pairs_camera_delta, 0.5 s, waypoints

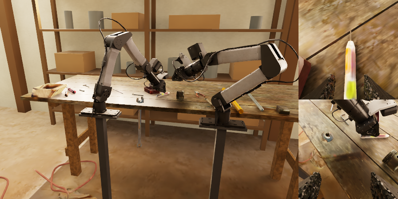R 152 -117 1161, -54 27 79, 78 -20 60, 59. L 90 -59 1443, 51 56 65, 65 24 -72, 36. Camera 435, 0 -95 -32

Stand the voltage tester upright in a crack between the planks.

R: grip=+1 | L: position x=+1 y=+20 z=+6 rotation rx=+0.8 ry=+0.6 rz=-0.4 grip=-1
